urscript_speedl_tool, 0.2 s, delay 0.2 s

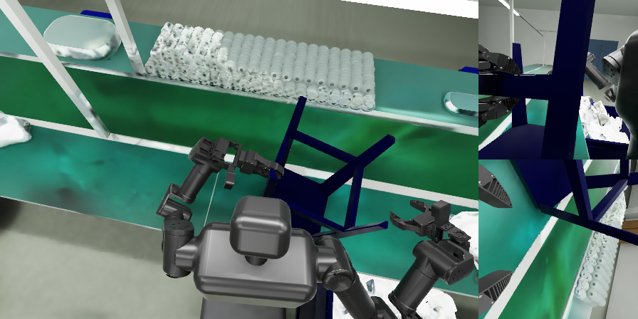R 627 1018 346, -33 59 73, 90 -2 43, 94. L 162 917 433, 94 23 -26, -25 97 -4, 27. Camera 1244, 1 88 47, 100 -2 0

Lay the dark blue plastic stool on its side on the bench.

speedl(in_tool([0.000, 0.000, 0.000, 0.00, 0.00, 0.00]), a=5) # right
rq_move(0) # right
speedl(in_tool([-0.118, -0.123, -0.088, -0.45, -0.36, -0.19]), a=5) # left
rq_move(255) # left
